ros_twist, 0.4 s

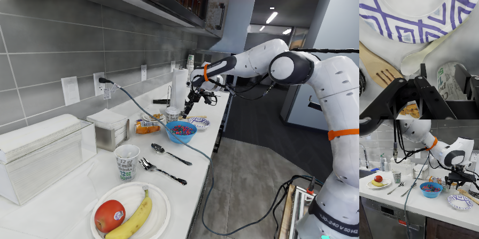R 743 -208 78, 26 14 -96, -45 89 0, 44. Camera 202 643 491, 51 -76 -40, -79 -60 11

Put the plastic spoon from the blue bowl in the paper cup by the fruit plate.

twist: {linear: {x: 0.000, y: 0.000, z: 0.005}, angular: {x: -0.01, y: -0.01, z: 0.01}}
gripper: {position: 0.044}
